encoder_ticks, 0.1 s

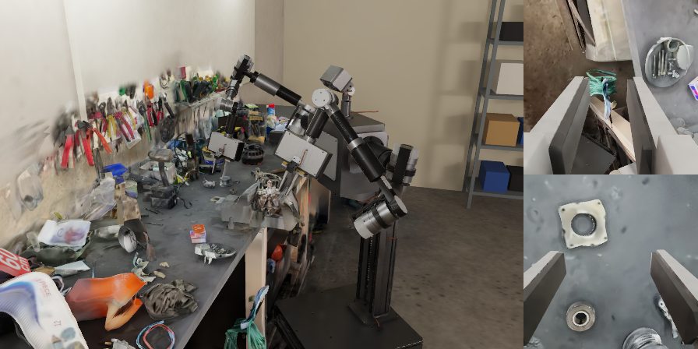R joints 32 65 -21 -99 102 73 30, 477 -235 121, 29 1 -96, 61 -77 17, 45. L joints -11 43 -40 -100 93 -117 87, 444 428 286, 43 -7 -90, 60 -72 34, 18. Camera 948 1616 805, -32 -88 -34, -94 34 0
2406,2788,1814,921,3204,2884,2393,45,1928,2533,1591,906,3105,716,3038,18

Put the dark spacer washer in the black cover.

2461,2669,1688,843,3275,2874,2350,46,1931,2533,1591,903,3105,719,3035,17
